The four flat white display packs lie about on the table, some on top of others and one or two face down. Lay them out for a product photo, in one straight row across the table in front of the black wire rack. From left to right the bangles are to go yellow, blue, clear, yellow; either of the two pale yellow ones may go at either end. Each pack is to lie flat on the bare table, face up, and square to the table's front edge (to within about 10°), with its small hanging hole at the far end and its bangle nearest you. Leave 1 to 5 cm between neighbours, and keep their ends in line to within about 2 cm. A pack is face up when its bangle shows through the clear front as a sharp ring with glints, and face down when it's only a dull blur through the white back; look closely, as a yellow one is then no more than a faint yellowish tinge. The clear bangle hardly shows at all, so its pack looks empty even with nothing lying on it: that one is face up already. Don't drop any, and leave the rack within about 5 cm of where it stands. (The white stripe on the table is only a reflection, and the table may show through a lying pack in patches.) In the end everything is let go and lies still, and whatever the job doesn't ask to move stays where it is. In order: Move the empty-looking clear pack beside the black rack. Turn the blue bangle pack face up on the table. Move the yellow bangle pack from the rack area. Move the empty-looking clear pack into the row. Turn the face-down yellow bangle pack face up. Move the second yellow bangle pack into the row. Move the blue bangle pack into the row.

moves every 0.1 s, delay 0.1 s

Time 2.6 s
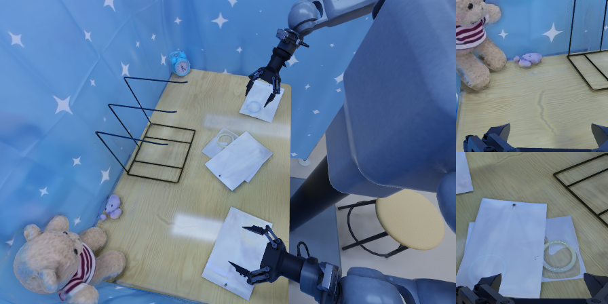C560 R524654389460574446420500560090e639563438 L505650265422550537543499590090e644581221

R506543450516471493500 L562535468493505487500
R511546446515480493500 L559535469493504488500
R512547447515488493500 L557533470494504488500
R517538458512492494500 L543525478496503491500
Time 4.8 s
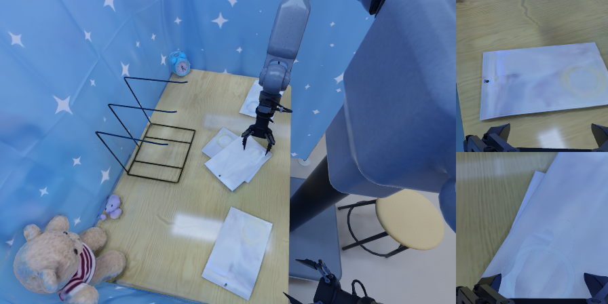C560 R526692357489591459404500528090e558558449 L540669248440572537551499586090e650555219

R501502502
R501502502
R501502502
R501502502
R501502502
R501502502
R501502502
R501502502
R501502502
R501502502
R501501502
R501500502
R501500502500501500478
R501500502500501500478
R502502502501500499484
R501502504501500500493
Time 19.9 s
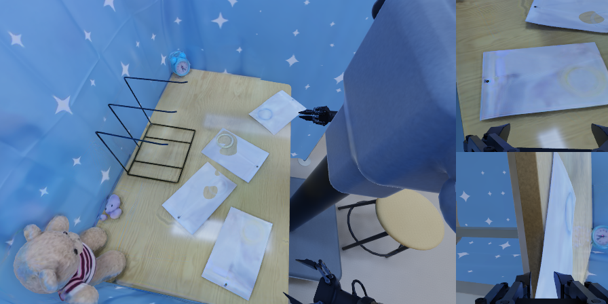C560 R580690411414535538468407515027e674577378 L540669248440572537551499586090e650555219

R489483504
R495472503501499500481
R497464504501500500482
R496467505500500499479
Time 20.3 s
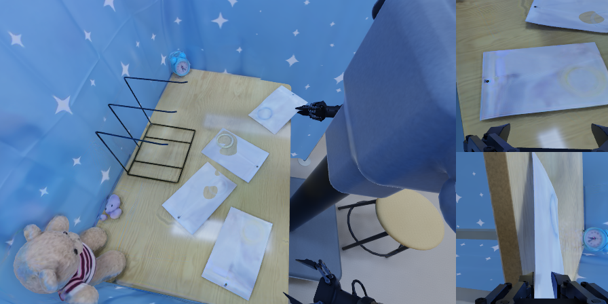C560 R575682412414534537468406514016e675573381 L540669248440572537551499586090e650555219

R494473505500500499488
R496486505
R499497503
R501501503
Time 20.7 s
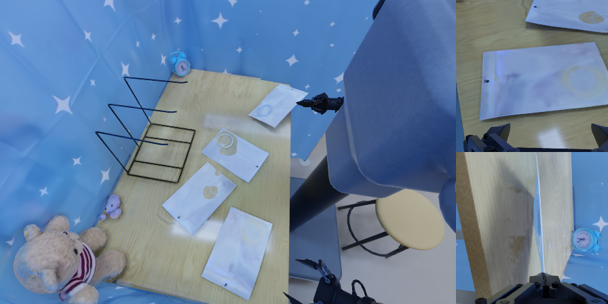C560 R573674413414535537468406514003e676565383 L540669248440572537551499586090e650555219

R501501503
R501501503
R501501503
R501501502
R501500502
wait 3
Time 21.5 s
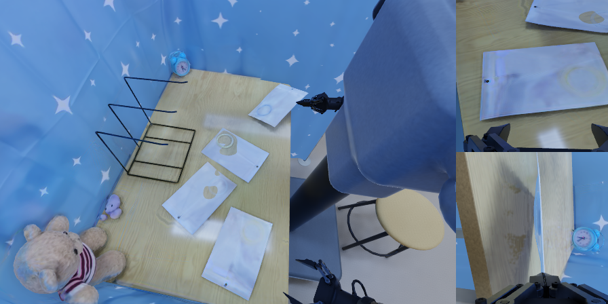C560 R573674414414535537468406514003e676565383 L540669247440572537551499586090e650555219

hold
R498493500498501500498
R496485501496501501498
R481471502483504503498
R466461504470507504498
R449451504463510507498
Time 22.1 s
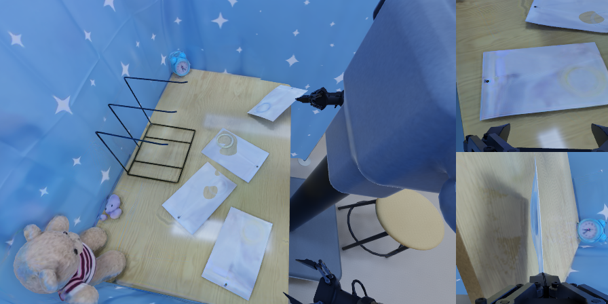C560 R569668416416542536470411534002e676558386 L540669247440572537551499586090e650555219

R442451505458512507498
R437450504456514508498e488473534
R435452505456515508499e488485533
R430460504453517509499
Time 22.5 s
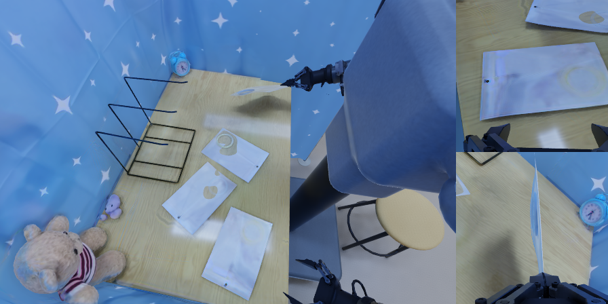C560 R550654419420554525490446584002e673547396 L540669247440572537551499586090e650555219

R424464506450521510499
R416474506445523512499e484566532
R409482506441525515499e475587534
R406497508440526516499e463600534
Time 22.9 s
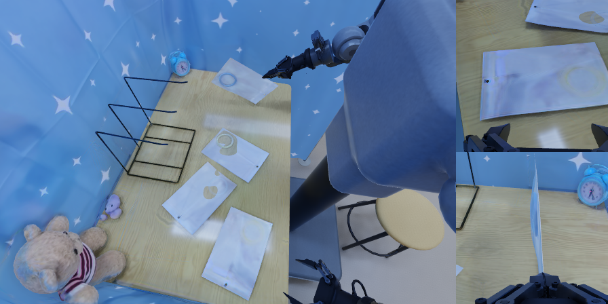C560 R530649422421559514518501598002e669558406 L540669247440572537551499586090e650555219

R405508510439526517499e452604529
R409522511441523516499e445599521
R417533513446520515499e441590510
R431537514455516512499
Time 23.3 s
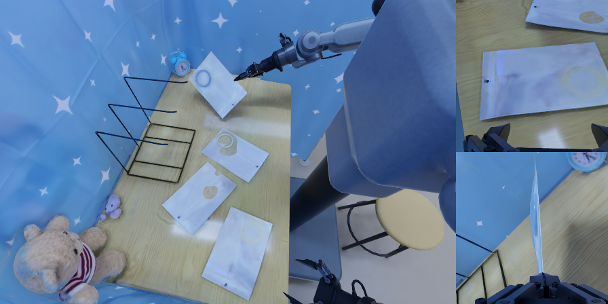C560 R500656423412548497539573556002e654590414 L540669247440572537551499586090e650555219

R444540511460513509499
R462537509473509505499
R476534507484505503499
R491531503493502499499
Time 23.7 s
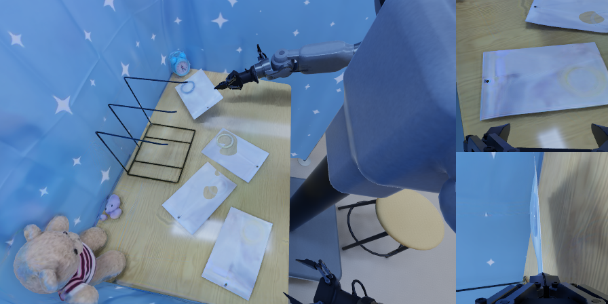C560 R480670427407535491534594508002e636612413 L540669247440572537551499586090e650555219

R501531502499501495499
R504529499501500494499
R505531499501500493498
R505529500501501493514
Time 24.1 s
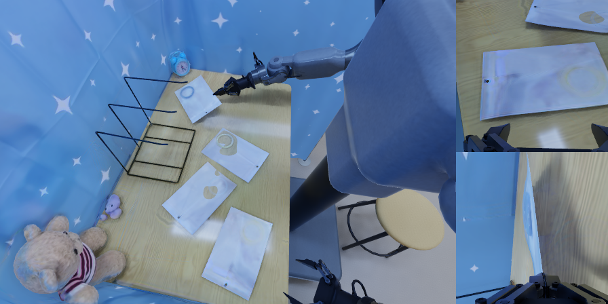C560 R480681427408538490538592504003e632616412 L540669247440572537551499586090e650555219

R504524500501501494511
R503512499500500497507
R502502500
R509499500
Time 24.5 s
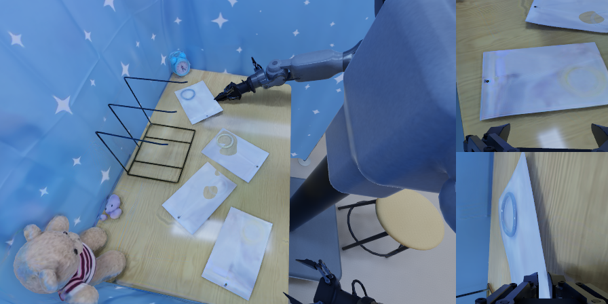C560 R481688427411544491544590504013e631616412 L540669247440572537551499586090e650555219

R515498501
R521495502
R524490502
R520488502
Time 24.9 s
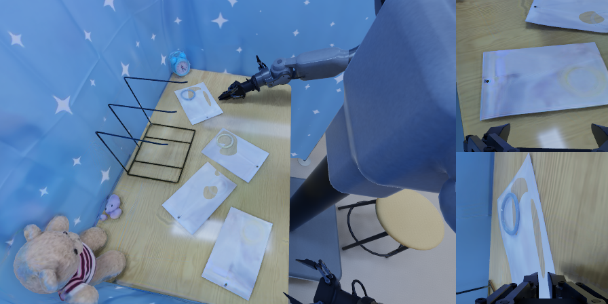C560 R487685428411544491544590504013e635614412 L540669247440572537551499586090e650555219

R515488501
R508493500
R504499500
R502502500
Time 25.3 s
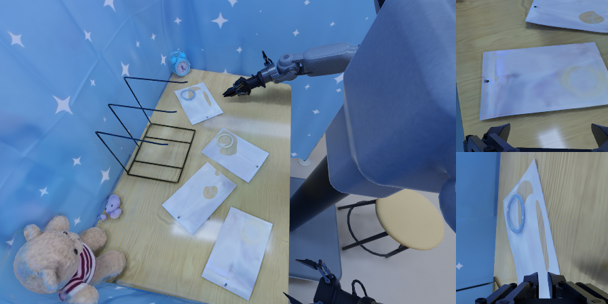C560 R492681428411544491544590504013e640610412 L540669247440572537551499586090e650555219

hold
hold
R501495500502499499500
R501489499503498499500
R503481497508492498540
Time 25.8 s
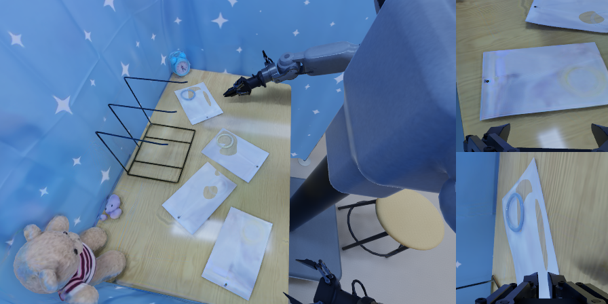C560 R492680428411545491544589505013e641608413 L540669247440572537551499586090e650555219

R507478495514486496540
R510479493521479494540
R512482490525474493540e495450546
R513485490526472493534e489444549
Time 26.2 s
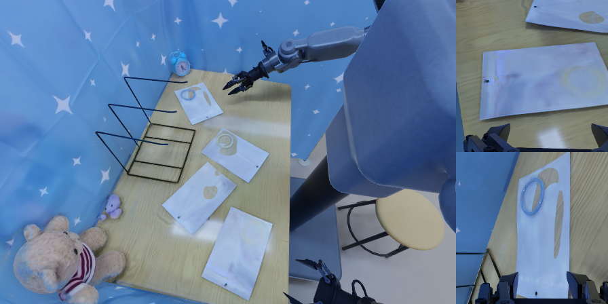C560 R496673426417553482545582535061e642597422 L540669247440572537551499586090e650555219

R513487487526470493520
R512488486525469494507
R510487486524468496500e475448535
R510490485522468496500e471449533
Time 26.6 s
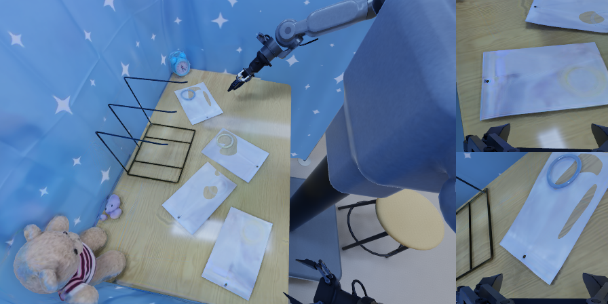C560 R501667421433568472526558578088e636578438 L540669247440572537551499586090e650555219

R511494482522467495500
R508495480521466496500
R504494479519466498500
R502498476518466498500e458473519
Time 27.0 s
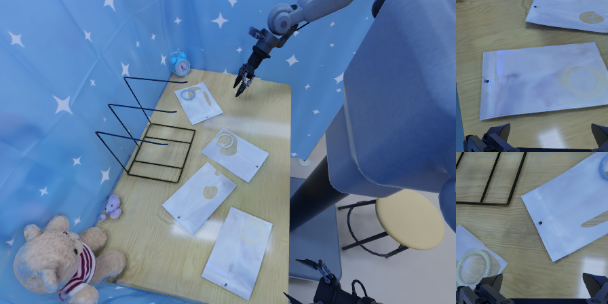C560 R505665416450580467491533594088e626564447 L540669247440572537551499586090e650555219

R501501473517465497500e451475518
R499508464516464496500
R494512461515464496500
R490518454514463496500
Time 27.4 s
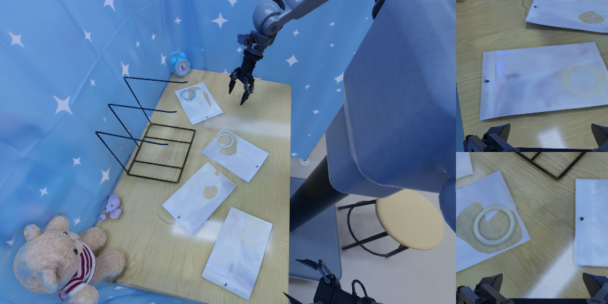C560 R505666405472591469441509580088e603554454 L540669247440572537551499586090e650555219

R487524451514464496500
R485529448513466495500
R483531447512469496500e385481464
R487524459509477497500e412484463
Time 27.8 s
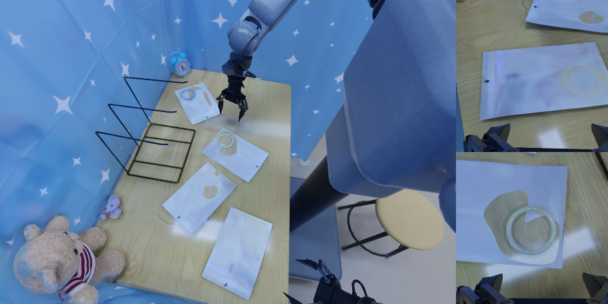C560 R499675386490597478411501545088e566547451 L540669247440572537551499586090e650555219

R492517474507484498500
R494508488503493499500
R499504496e489496493
Re496495497
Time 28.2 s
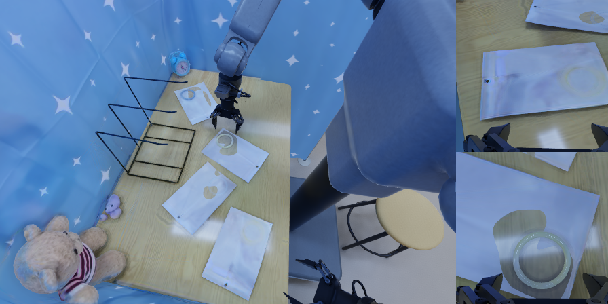C560 R496681377497599484404502529088e544544441 L540669247440572537551499586090e650555219

R499500502
hold
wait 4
R498508497
R497515494
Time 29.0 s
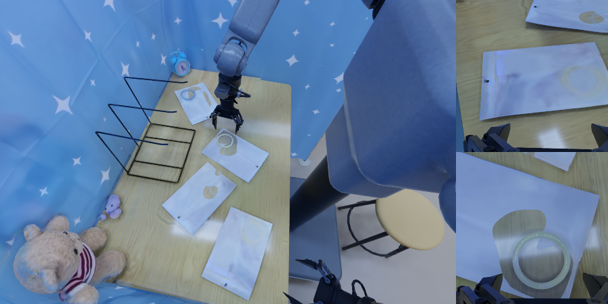C560 R495681377496599484404501529088e542544440 L540669247440572537551499586090e650555219

R499524492
R499529491e475506482
R501523494e477500482
R503515500
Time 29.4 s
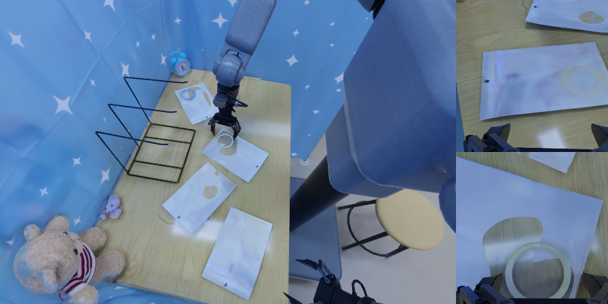C560 R494690374496598483404501529088e536547436 L540669247440572537551499586090e650555219

R501508501
R502506500
R502504500e493495493
R502503500e493494494
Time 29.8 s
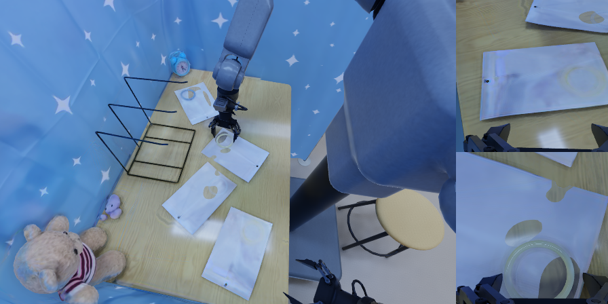C560 R494693374496599484404501529088e533547434 L540669247440572537551499586090e650555219

R502502500
R502502500
R502502500
R502502500
R502502500
R502502500
R502502500
R502502500
R502502500
R502502500
R502502500
R502500500
R502499500
R502499500500500500480
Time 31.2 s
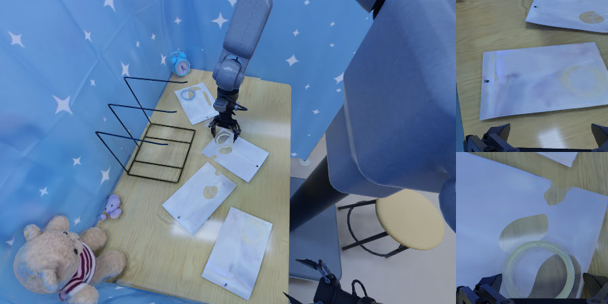C560 R494693374496599484404501529089e532545432 L540669247440572537551499586090e650555219

R501500500500500500480e497495496
R502501500500500500486e496496496
R501502502501499500493
R501502502501500500494
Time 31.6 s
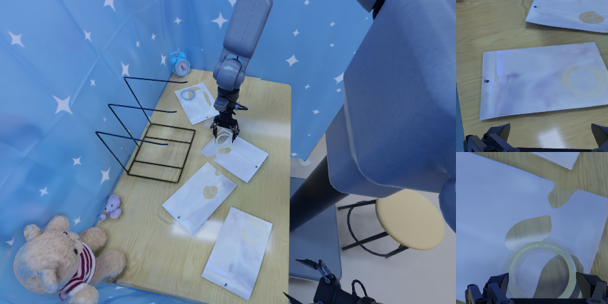C560 R494692374496598483404501529075e531544431 L540669247440572537551499586090e650555219

R501502502501500500495
R501502502500500500495
R501495502500500500505
R501488502
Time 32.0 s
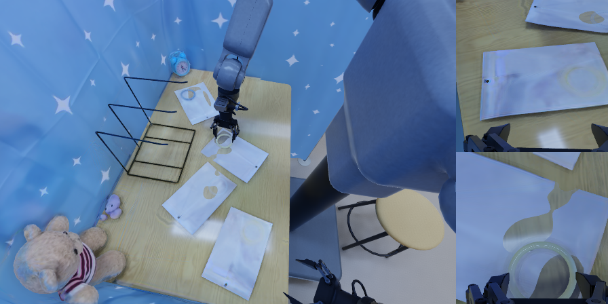C560 R494692374496599483404501528074e531543431 L540669247440572537551499586090e650555219

R500477501
R499470500e505472498
R498480500e501479496
R498493501
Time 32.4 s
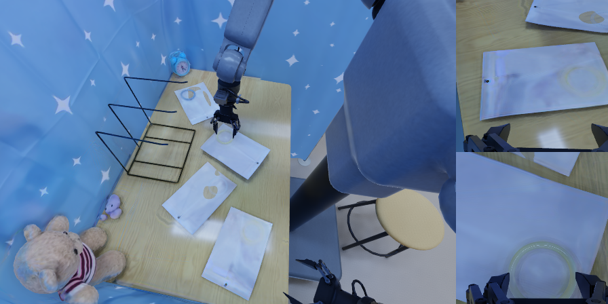C560 R494684374496599483404501529073e533537432 L540669247440572537551499586090e650555219

hold
hold
hold
hold
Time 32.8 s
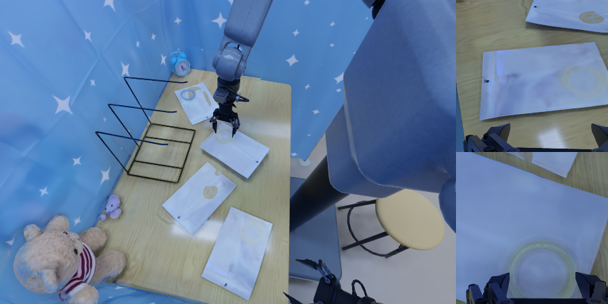C560 R494683374496599484404501528073e533535432 L540669247440572537551499586090e650555219

R504499503500506500500
R508499506500512500500
R516499512500523500500e518501515
R523499516500532500500e525502520
R530499522500535499500
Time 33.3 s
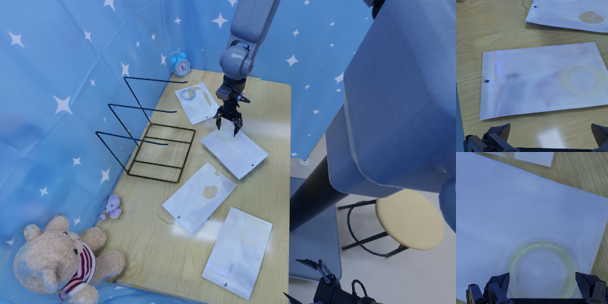C560 R498682378491599486415500552073e539536436 L540669247440572537551499586090e650555219

R530499522499538499500
R531499521499539500500e536510522
R531499519499539500500e533508518
R532500522500538499500
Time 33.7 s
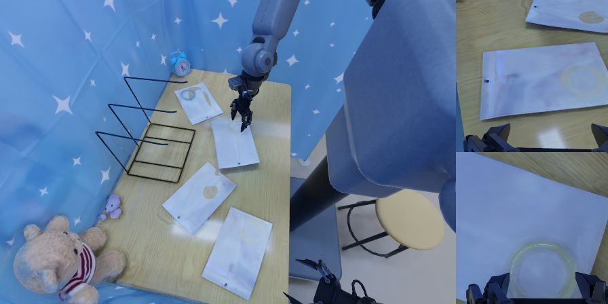C560 R510682387484599493456500590073e553540446 L540669247440572537551499586090e650555219

R530500521499539500500
R532501520499539499500
R531502520499539499500
R530502520499539500500
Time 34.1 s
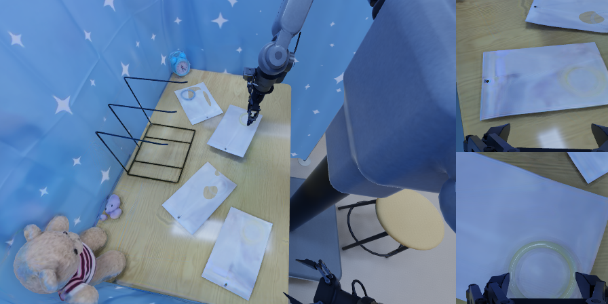C560 R522682395483599502513500599073e567545452 L540669247440572537551499586090e650555219

R531502520499538500500
R531502520499538500500
R531502521500539499500
R531503521500539499500
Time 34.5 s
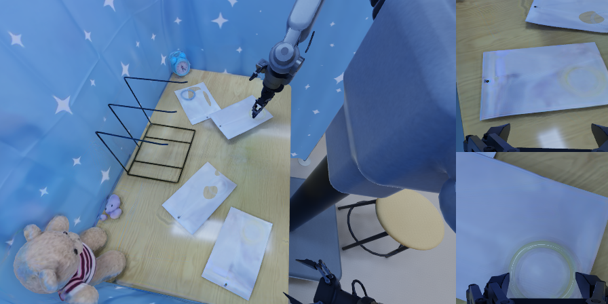C560 R532682403485598510560501580073e579549455 L540669247440572537551499586090e650555219

R529503520499539500500
R526508518499534500500
R522512516500528500500
R514516512500517500500
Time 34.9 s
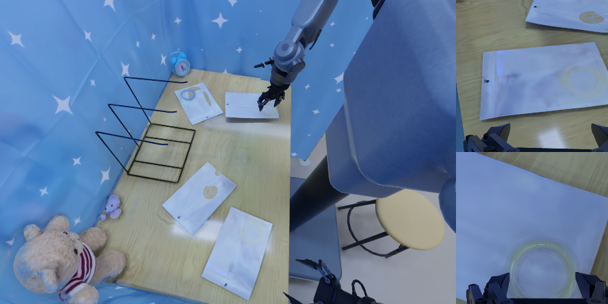C560 R543684410493599515593501536073e591552455 L540669247440572537551499586090e650555219

R508519507500509500500
R504515504501504499500
R502510502e496508500
R500505501500499500516e503507500
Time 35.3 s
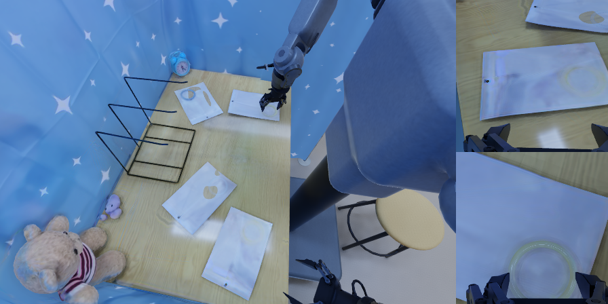C560 R547690413496599516598501519073e588553455 L540669247440572537551499586090e650555219

R504503501500500499516
R503501501500500499512
hold
hold
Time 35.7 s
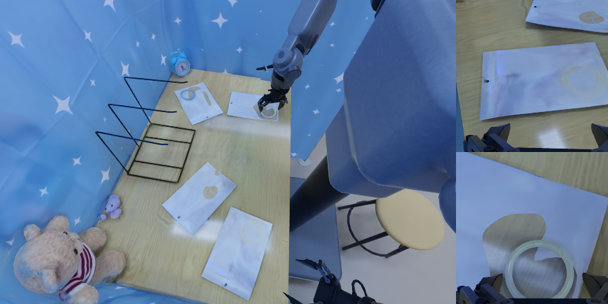C560 R547691413496599517598501520088e588555455 L540669247440572537551499586090e650555219

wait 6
R500493500
R500485500
R494475491500496501500
R488468485500493501500
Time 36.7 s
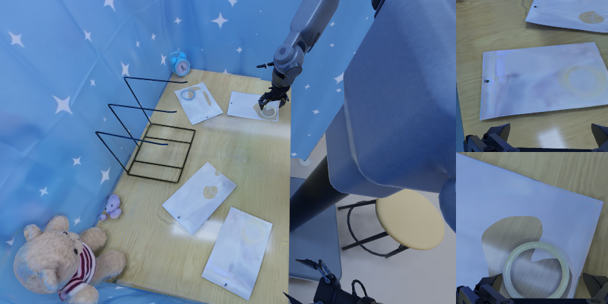C560 R548688413497598517598499521088e590554455 L540669247440572537551499586090e650555219

R476474467499484502500
R467482453499476502500
R464489441499469500500
R460493436500466501500e419512484
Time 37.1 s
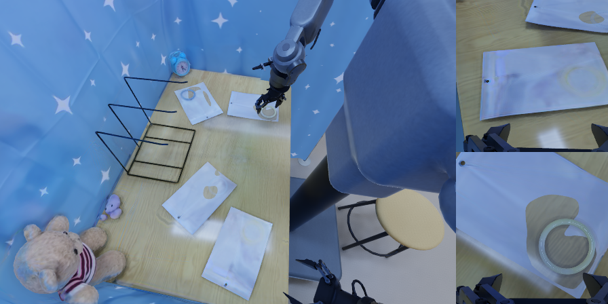C560 R540679400493599515590500544088e580554454 L540669247440572537551499586090e650555219

R460496434500465501500e423518476
R464499431499467499500
R462500433499467500500
R460500433499466501500
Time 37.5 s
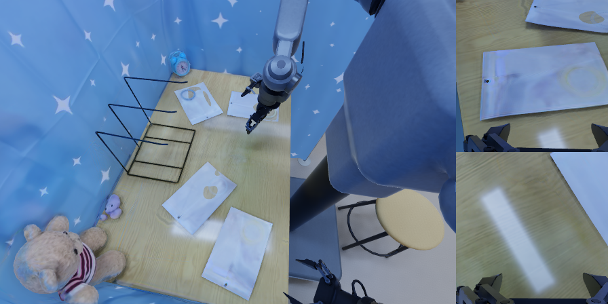C560 R524677375487599510559500581088e550558444 L540669247440572537551499586090e650555219

R461501434500467501500e444510457
R459501434500467501500e451511455
R462504433499468500500
R461504433499468501500
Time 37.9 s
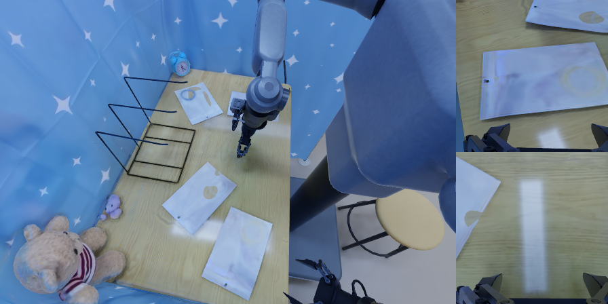C560 R509678351484599503514500599088e528561427 L540669247440572537551499586090e650555219

R463504437499470501500
R464503440499472501500
R472502456500479502500
R480501469500486502500e489505477
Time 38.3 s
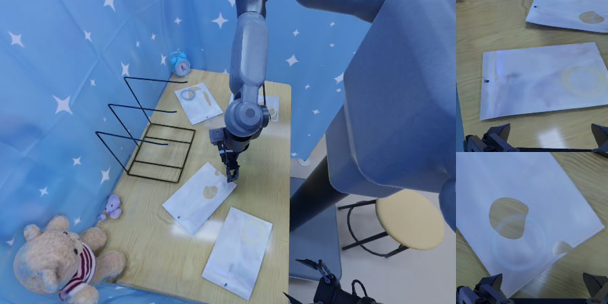C560 R495680328485599495473501596088e515561410 L540669247440572537551499586090e650555219

R492501484500493500500e496506490
R499501492
R502500497
R502500497
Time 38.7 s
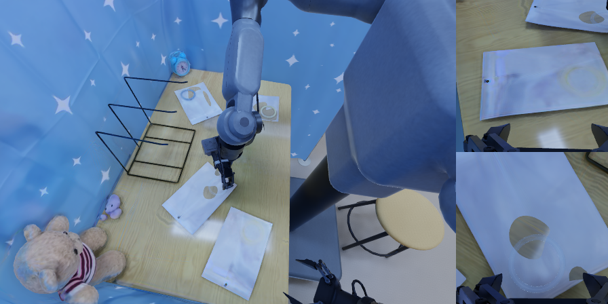C560 R492680323485599494464500593088e512562405 L540669247440572537551499586090e650555219

R501500498
R501500498
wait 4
R498508498
R496517497
R495526497
R495532498
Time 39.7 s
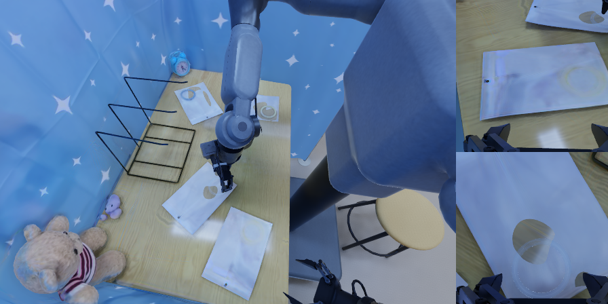C560 R490684321485599493464501593088e512565403 L540669247440572537551499586090e650555219

R498524499e503521496
R501514501e504517501
R501506499499501500480
R499502501500501501480
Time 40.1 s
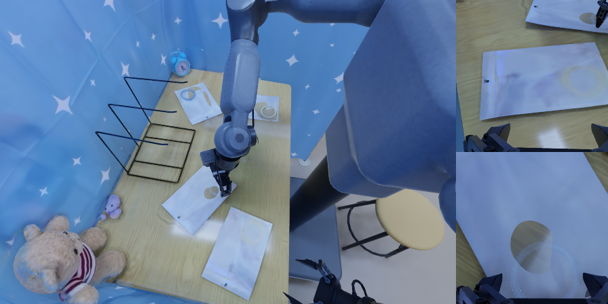C560 R490692320485599493464501593086e512571401 L540669247440572537551499586090e650555219

R499501502500500501486
R501502501500500500493
R501502501500500500494
R501502501500500500494
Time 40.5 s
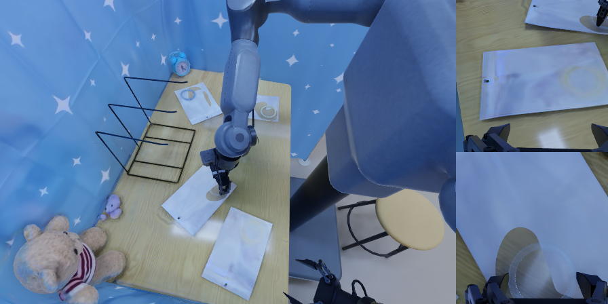C560 R489692320484599493464501593075e513571402 L540669247440572537551499586090e650555219

R501495501500500500504
R501487501
R500476501
R496467500
R495477499
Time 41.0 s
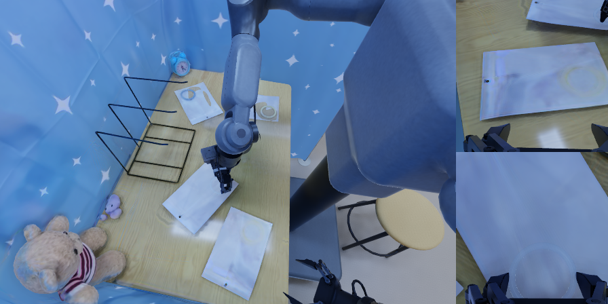C560 R491688321485599494464501593075e513569403 L540669247440572537551499586090e650555219

R495490499
R498497501
R499498501
R499498500
R499498500
R499498500
hold
